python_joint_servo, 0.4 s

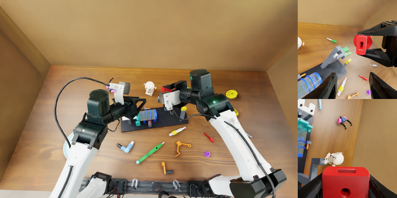R joints 21 88 90 -41 -25 -86, 371 -27 319, 48 66 -58, 66 17 74, 49. L joints -11 64 65 -27 35 -19, 310 84 349, 61 -72 -34, -49 -67 56, 41. Camera 12 40 895, 49 1 -87, 3 -100 0
right.servo_j([0.369, 1.531, 1.565, -0.723, -0.433, -1.498])
right.gripper.move(0.049)
left.servo_j([-0.184, 1.112, 1.135, -0.463, 0.603, -0.340])
left.gripper.move(0.041)

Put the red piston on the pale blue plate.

right.servo_j([0.432, 1.565, 1.572, -0.642, -0.539, -1.454])
right.gripper.move(0.037)
left.servo_j([-0.185, 1.112, 1.132, -0.461, 0.599, -0.341])
